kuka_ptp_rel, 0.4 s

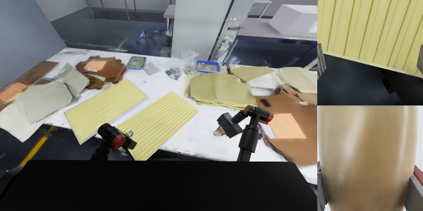R joints 115 -86 -64 -85 -8 109 44, 395 -452 60, 0 0 -100, -95 -30 0, 42. L joints -76 -106 143 -126 27 117 -1, 305 186 118, 14 -9 -99, -55 -83 0, 68. Torso joints 661. Base. Camera 109 2 786, 59 0 -81, 1 -100 0

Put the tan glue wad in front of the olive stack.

R: PTP_REL {A1 4.13, A2 0.17, A3 -0.66, A4 4.75, A5 -1.33, A6 -0.87, A7 0.76}
R: GRIP(37.9)
